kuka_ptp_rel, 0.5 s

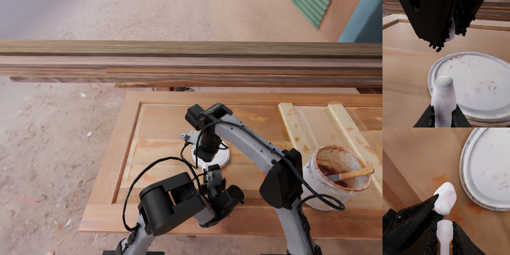R joints 41 128 127 -85 1 -19, 332 21 142, 4 3 -100, 86 -51 2, 15. L joints -62 118 45 40 -74 -32, 321 18 72, 95 25 -16, 25 -97 -1, 12. Camera -85 70 809, 65 1 -76, 2 -100 0

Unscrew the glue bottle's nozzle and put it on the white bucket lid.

R: PTP_REL {A1 -6.96, A2 8.22, A3 2.29, A4 5.39, A5 -0.18, A6 3.37}
R: GRIP(0.0)
L: PTP_REL {A1 1.91, A2 -0.61, A3 -1.05, A4 4.28, A5 3.75, A6 3.11}
L: GRIP(0.0)
